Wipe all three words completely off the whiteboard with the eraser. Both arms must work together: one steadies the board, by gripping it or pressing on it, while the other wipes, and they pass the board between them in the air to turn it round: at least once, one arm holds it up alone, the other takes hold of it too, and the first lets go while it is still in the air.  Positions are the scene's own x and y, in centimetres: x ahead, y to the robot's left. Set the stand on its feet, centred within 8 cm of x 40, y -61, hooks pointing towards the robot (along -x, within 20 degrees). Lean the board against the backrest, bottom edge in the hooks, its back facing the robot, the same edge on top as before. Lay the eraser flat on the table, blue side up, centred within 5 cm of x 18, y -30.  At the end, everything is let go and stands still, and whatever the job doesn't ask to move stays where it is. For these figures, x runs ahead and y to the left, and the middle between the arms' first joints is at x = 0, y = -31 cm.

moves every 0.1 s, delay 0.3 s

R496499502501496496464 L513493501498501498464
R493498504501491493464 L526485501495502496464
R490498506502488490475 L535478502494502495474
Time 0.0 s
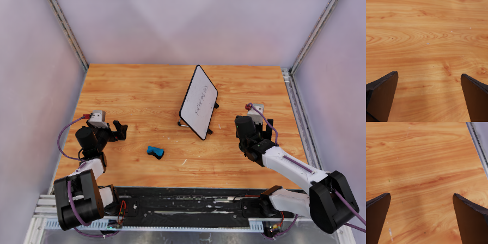C559 R583711370541543580590470470087 L432715377521524595597479484087

R487494509503485489500 L537469505495501495500
R485491511505484488500 L534467507494499494500
R485489512505484488500 L531473506492498493500
R485489512505484488500 L531474505491497493500
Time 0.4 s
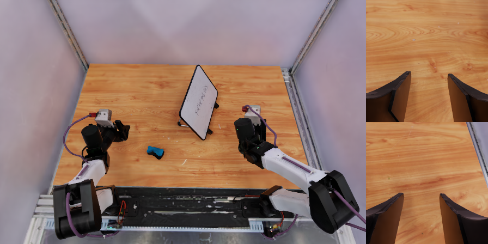C559 R582712370538541583590463478051 L442712377526528592595476480051

R484489512505484488500 L532473505491497493500
R484489512505484488500 L533471505492498493500
R483490511505483488500 L533469505493498493500
R483489512506483488500 L534471505492498493500
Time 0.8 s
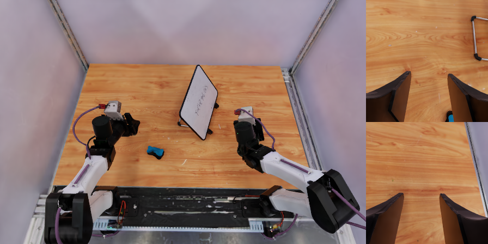C559 R579711372529535589588453490051 L454706378530534589593469480051

R483489511506483488500 L534474505492498493500
R483489512506483488500 L536476505492498493500
R482488511506482488500 L537476505492498493500
R482487511506483489500 L537476506492498493500
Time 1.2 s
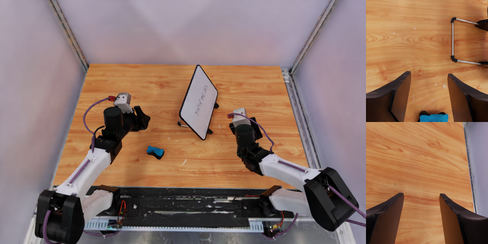C559 R576711374520531593582442502051 L467699378535539585591463480051

R482488511506483489500 L539476506492498492500
R483488511506483489500 L539477506493498492500
R484489510506484489500 L537479505493499492500
R487489508505487492500 L526481505495498494500
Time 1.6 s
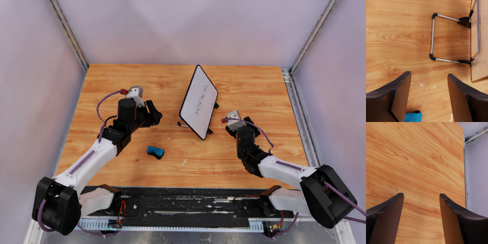C559 R572710376509528596573433513051 L479694379539545581588456482051

R489489508505489493500 L522482505496498494500
R491489507505491495500 L519482505497498495500
R493491507505492495500 L521482505498499495500
R494492506504493496500 L520483505499499495500
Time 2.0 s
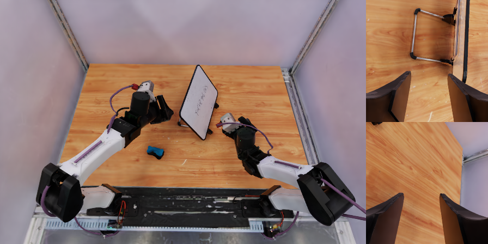C559 R568710377498526597564426521051 L489692379541549577586451485051

R495492505504494497500 L517483505499499495500
R496492505504495497500 L514483505500499496500
R496492505504495498500 L513483505500499496500
R497492505504496498500 L513483505501499496500
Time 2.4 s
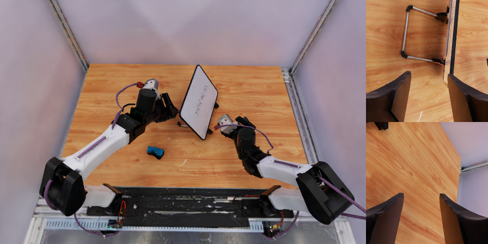C559 R566710378493525596559423525051 L494691379543551575585448486051

R497493504504496498500 L513483505500499496500
R497493504504496499500 L512484505501500496500
R498493504504497500500 L510483505501499497500
R499493504504498500500 L507485504502499497500
